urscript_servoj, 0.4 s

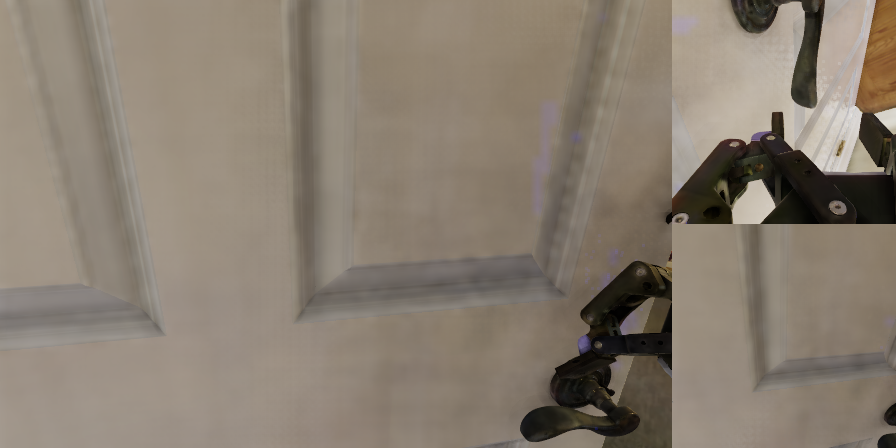R joints 39 -7 -1 -153 -69 157 47, 388 272 173, 54 -4 -84, -66 60 -45, 58. Camera 406 538 382, 63 -71 -32, -74 -67 0
servoj([0.6776, -0.1138, -0.0229, -2.6739, -1.2061, 2.7447, 0.8185])
rq_move(85)

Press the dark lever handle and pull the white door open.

servoj([0.6814, -0.1753, -0.0240, -2.7411, -1.1728, 2.7274, 0.7690])
rq_move(86)
